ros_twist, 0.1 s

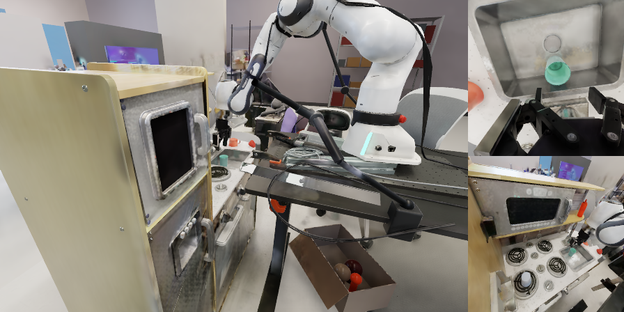R 625 -147 53, 9 -2 -100, 11 99 -1, 72. Camera 148 819 469, 35 -85 -40, -92 -39 0

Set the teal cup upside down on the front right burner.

twist: {linear: {x: 0.000, y: 0.000, z: 0.000}, angular: {x: 0.01, y: 0.00, z: 0.03}}
gripper: {position: 0.072}
